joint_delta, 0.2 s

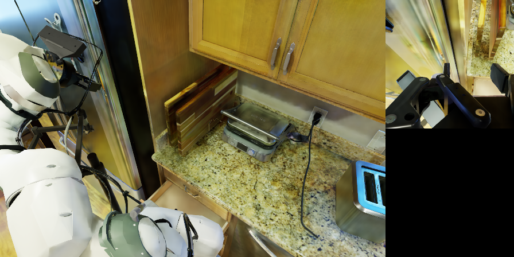R joints 24 -47 45 -114 -2 111 -117, 118 460 595, 68 22 -70, 15 -98 -16, 53. Camera -203 -220 1051, 55 45 -70, 62 -78 -1

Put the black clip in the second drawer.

R393522623618424496558501
